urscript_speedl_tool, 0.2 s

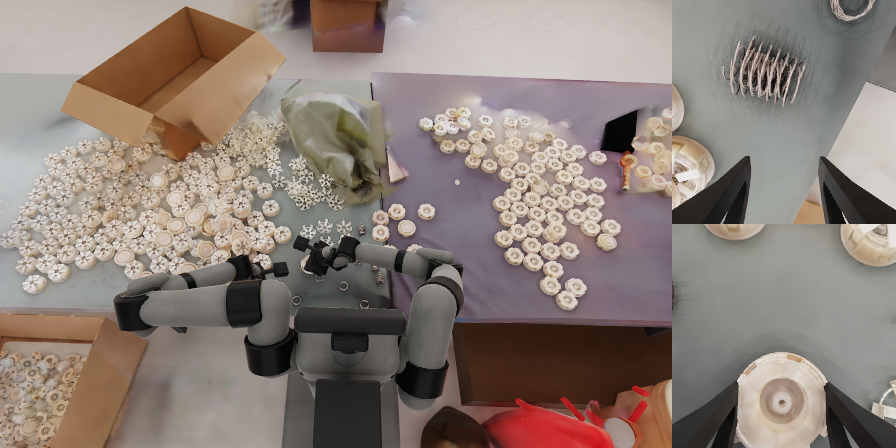R -90 1190 574, -54 82 20, 34 0 94, 52. L -242 1161 465, 9 100 2, 31 0 -95, 43. Camera 1233, 0 85 52, 100 0 0

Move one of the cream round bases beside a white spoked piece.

speedl(in_tool([-0.033, -0.009, 0.052, -0.02, -0.02, 0.04]), a=5) # right
rq_move(140) # right
speedl(in_tool([0.000, 0.000, 0.000, 0.00, 0.00, 0.00]), a=5) # left
rq_move(135) # left
